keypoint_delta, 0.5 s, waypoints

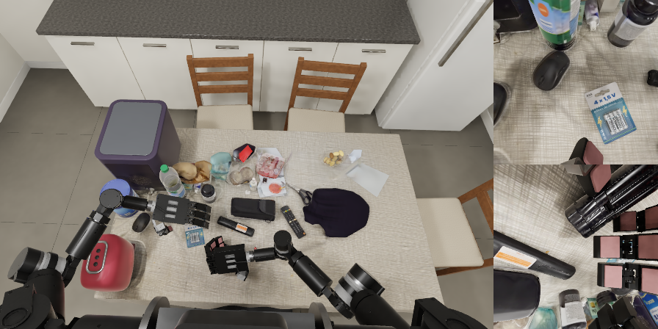R -106 1342 245, -41 85 -33, -78 -13 61, 29, tips -27 91 160, -23 139 167, -41 136 122, -38 158 98. L -306 1239 357, 22 67 -71, -62 -47 -63, 115, tips -31 -93 163, 50 -213 208, 42 -241 185, 42 -259 153. Camera 1371, 0 88 47, 100 0 0

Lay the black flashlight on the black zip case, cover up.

R553421567467500530495501543t500500500i500500500m500500500r500500500 L500500500503503503498498497t500500500i500500500r499500500
